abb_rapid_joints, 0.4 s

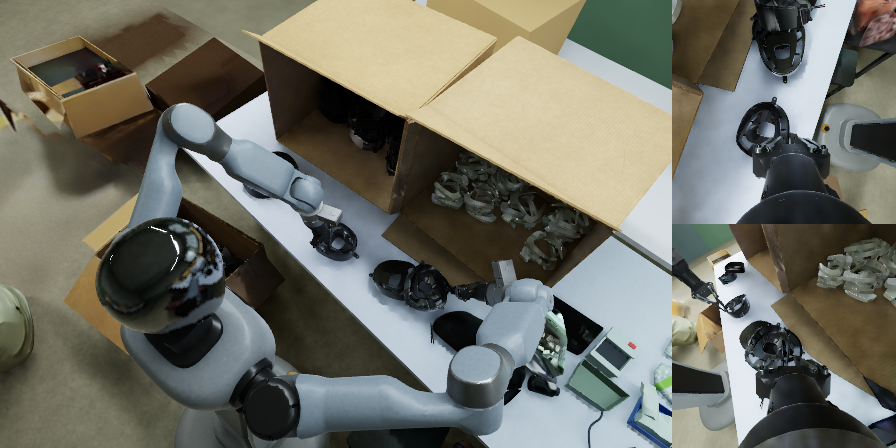R joints -133 -41 68 59 78 -14 -62, 577 -330 111, 11 54 -83, 81 -53 -24, 23. L joints -56 -67 111 -98 -87 34 19, 457 57 61, 5 -20 -98, -98 -21 0, 10. Camera -16 -362 1276, 40 33 -85, 63 -78 0
T_ROB_R: MoveAbsJ [-133.4,-40.9,68.5,58.7,78.1,-13.9,-61.5], vmax, fine, tool0;
T_ROB_R: g_MoveTo 23.3;
T_ROB_L: MoveAbsJ [-55.5,-66.5,110.8,-98.3,-87.4,34.2,18.8], vmax, fine, tool0;
T_ROB_L: g_MoveTo 9.5;

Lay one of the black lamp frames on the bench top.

T_ROB_R: g_MoveTo 23.2;
T_ROB_L: MoveAbsJ [-54.9,-66.6,111.0,-98.1,-87.9,34.2,17.8], vmax, fine, tool0;
T_ROB_L: g_MoveTo 0.0;
